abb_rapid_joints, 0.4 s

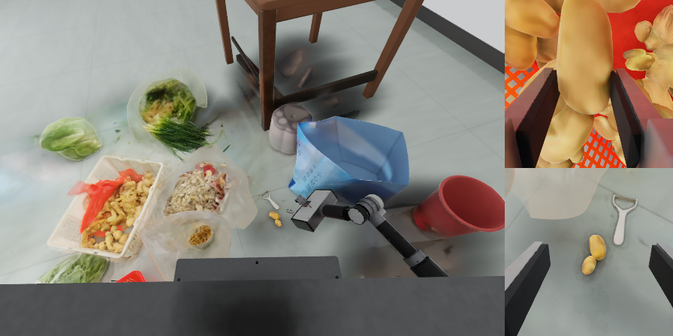R joints 104 -67 -125 -92 37 54 -19, 469 -147 286, 42 45 -79, 74 -67 1, 50. L joints -50 -63 124 -102 12 73 -42, 117 511 110, -13 29 -95, -12 -95 -28, 24. Torso joints 178. Base. Camera 145 -3 1097, 53 1 -85, -1 -100 -3
T_ROB_R: MoveAbsJ [103.9,-67.4,-124.8,-91.8,37.2,54.3,-18.8], vmax, fine, tool0;
T_ROB_R: g_MoveTo 49.9;
T_ROB_L: MoveAbsJ [-49.9,-62.9,123.8,-101.8,11.6,72.6,-42.2], vmax, fine, tool0;
T_ROB_L: g_MoveTo 24.0;
Set_torso [177.8];
Set_base [0.0,0.0,0.0];

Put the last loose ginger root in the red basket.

T_ROB_R: g_MoveTo 49.6;
T_ROB_L: MoveAbsJ [-51.9,-64.7,123.7,-96.3,12.0,69.6,-42.1], vmax, fine, tool0;
T_ROB_L: g_MoveTo 13.0;
